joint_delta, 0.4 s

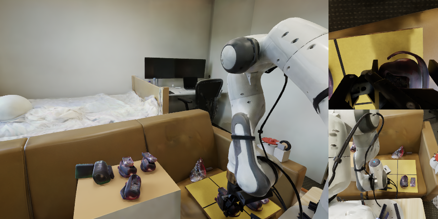R joints -9 52 -9 -151 -20 201 19, 299 -82 151, -2 1 -100, 26 97 0, 72. Camera 1 467 776, 81 -52 -28, -54 -84 0

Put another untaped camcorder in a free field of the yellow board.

R512599503574521540507460
